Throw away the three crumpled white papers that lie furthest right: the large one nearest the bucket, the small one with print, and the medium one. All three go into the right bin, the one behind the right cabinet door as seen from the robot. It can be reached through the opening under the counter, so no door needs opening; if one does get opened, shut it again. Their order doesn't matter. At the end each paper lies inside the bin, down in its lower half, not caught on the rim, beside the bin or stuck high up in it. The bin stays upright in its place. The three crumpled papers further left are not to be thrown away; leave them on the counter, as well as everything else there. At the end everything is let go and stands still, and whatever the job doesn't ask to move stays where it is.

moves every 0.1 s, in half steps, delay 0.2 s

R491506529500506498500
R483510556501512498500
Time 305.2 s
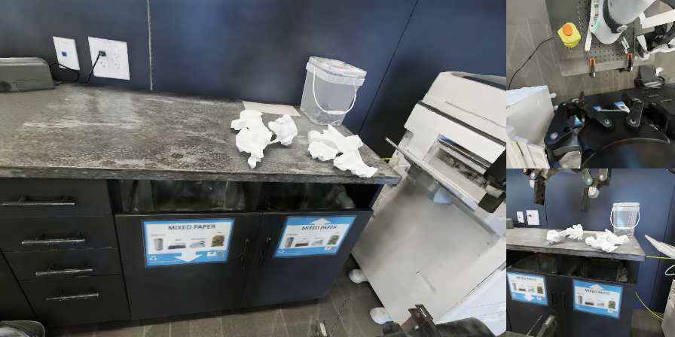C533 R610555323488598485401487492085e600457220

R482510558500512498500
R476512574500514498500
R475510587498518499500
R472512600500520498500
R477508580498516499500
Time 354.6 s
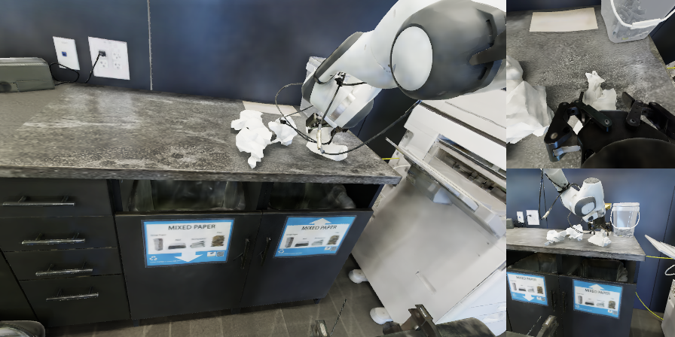C533 R582590470497580560600500506085e570495329

R509462421502482500500
R516490426504476499500
R522502432506472500500
R521500439508470500500
R517494444511470501500
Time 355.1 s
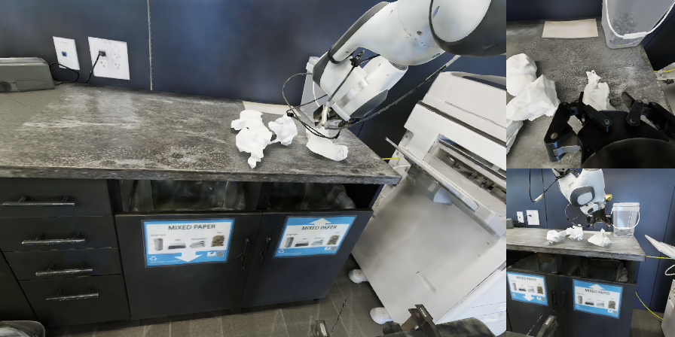C533 R584583463492577563599500513085e574484324

R513488445511470501500
R509488446511468501500
R510490444513466501500
R509492440513462503500
R510496435516454506500
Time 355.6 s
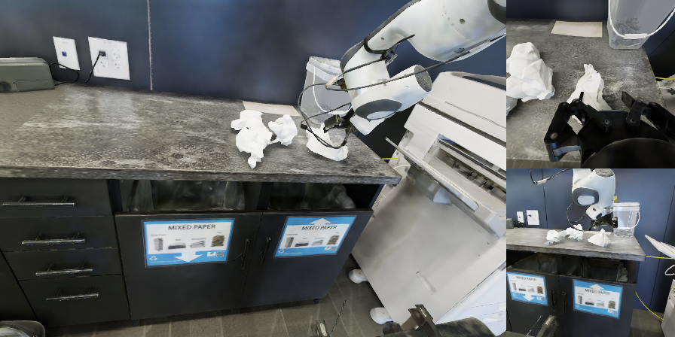C533 R591584459482572567596500527085e587479324

R516496432518450508500
R519496429519446510500
R520498425519444512500
R517504428520444513500
R513508431520446513500
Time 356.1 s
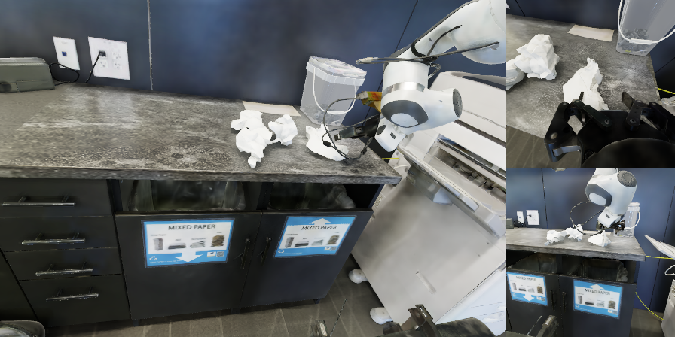C533 R598586453461563567586500551085e599477322

R501508440513458509500
R497516449508464508500
R491522457506466507500
R490526461506466507500
R494524470505470505500
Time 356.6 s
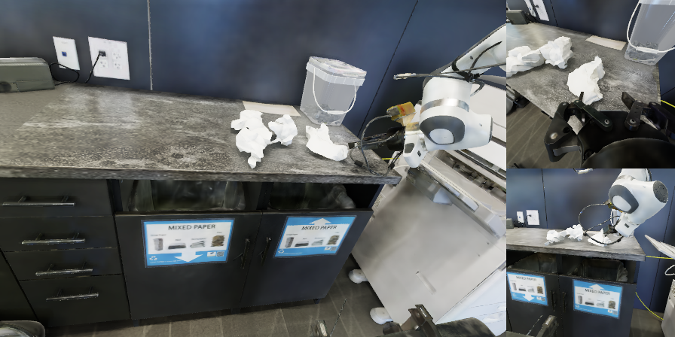C533 R604587446442552562573500568085e609478321

R498524476505474505500
R497522480503476505500
R495522481503476505500
R495522481503476505500
R493518481501478504500
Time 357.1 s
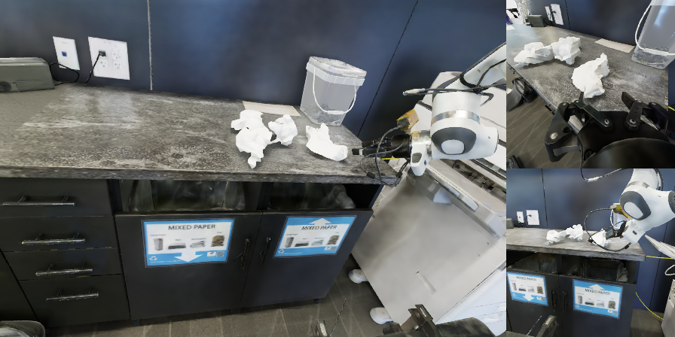C533 R606590444433547557565499576085e614482323

R491516482500482502500
R487510481499486502500
R483508482498488500500
R482506480498488500500
R482506478498488500500
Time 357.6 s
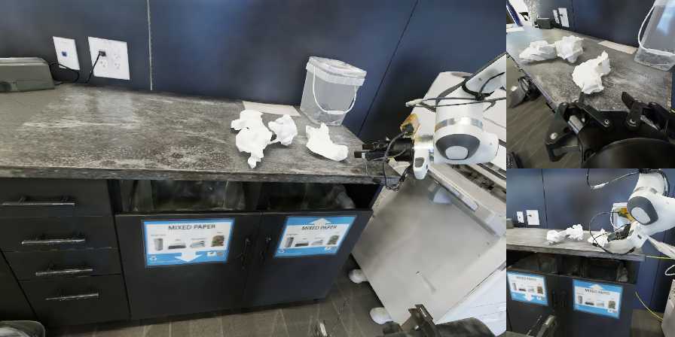C533 R608592445430545555561499579085e616485324

R487504481498492500500
R493504487
R496502491
R498502492
R499500494
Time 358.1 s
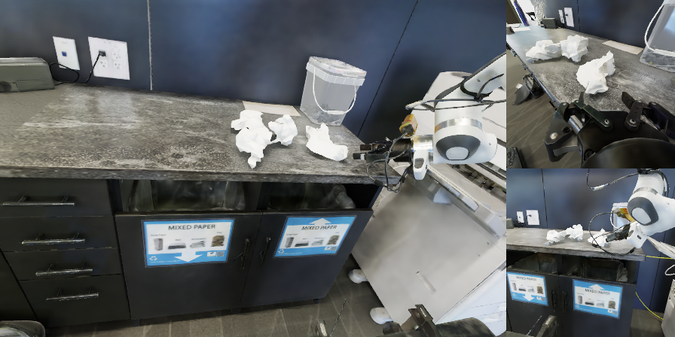C533 R605592443427545551557500582085e616486325

R499500496
R499500496
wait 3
R500496500
R500496500
R500496500
R500496500
R500496500
R500496500
R500496500
hold
hold
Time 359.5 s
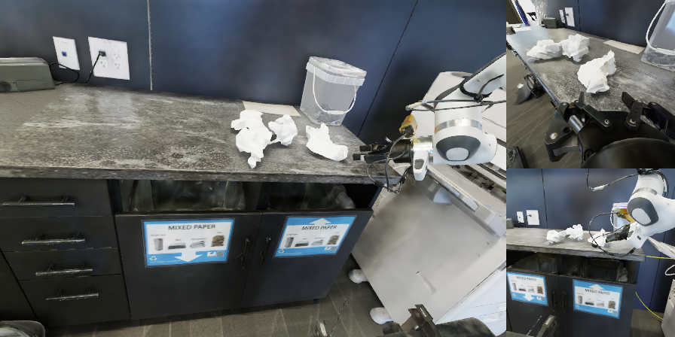C533 R605592442427545551557500582085e616486325

hold
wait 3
R485510506
R470518510500498498500
R455526518
R447534526
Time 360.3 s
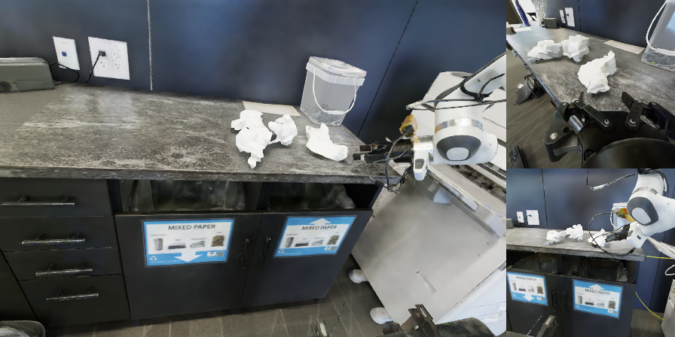C533 R604592442427545551557500582085e616485325

R451540533
R460542537
R478534535
R492526533
R502520532
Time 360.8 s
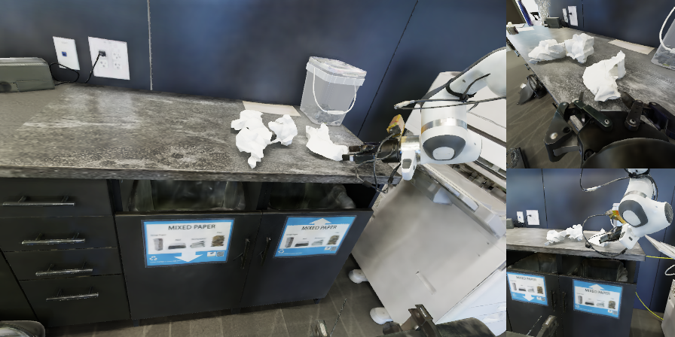C533 R595596442426546549555501583085e614487326

R504516530
R504516530
R500516525
R498514517500500500460
R499508511500500500460
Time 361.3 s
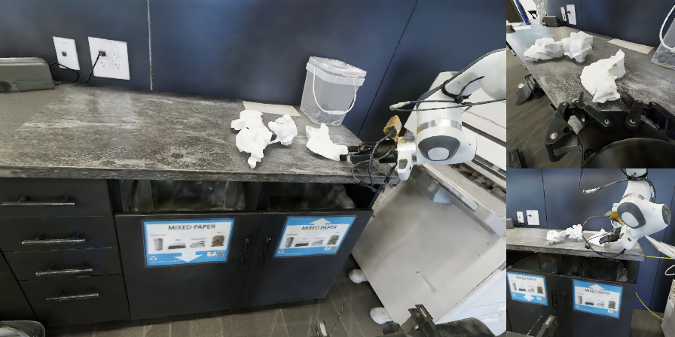C533 R596597445427546550556500583085e613488327

R499502504500500500460
R500498500500500500460
R501496498500500500460
R501496496500500500460
R501496496498500500460
